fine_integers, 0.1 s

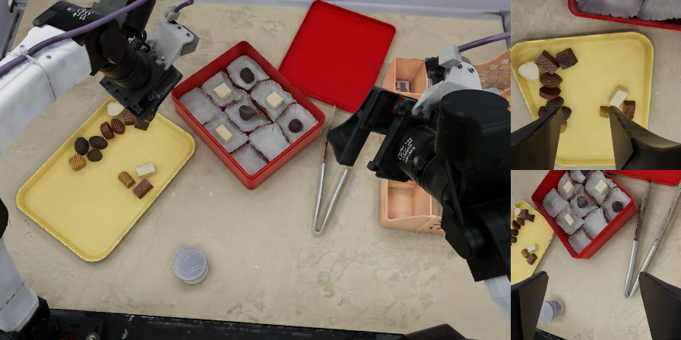R 282 -177 263, 76 34 -56, 8 -90 -43, 87. L 388 180 131, 29 -12 -95, -61 -79 -9, 48. Camera -3 -43 808, 38 2 -92, 7 -100 1
28186,-17687,26279,-24363,1594,-11575,8660,38765,17995,13129,29116,-10194,4892,4755

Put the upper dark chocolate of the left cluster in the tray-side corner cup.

28198,-17696,26299,-24356,1595,-11586,8660,38313,21951,13611,28889,-10115,5649,4752
